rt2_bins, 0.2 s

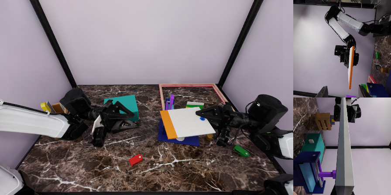R 218 -185 237, 21 98 1, 1 -1 100, 5. L 176 54 257, -31 -95 9, -12 -5 -99, 41. Camera -89 1 581, 76 1 -65, 0 -100 -1

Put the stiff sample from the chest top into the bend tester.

0 138 109 121 127 128 117 255 131 124 129 124 143 141 141
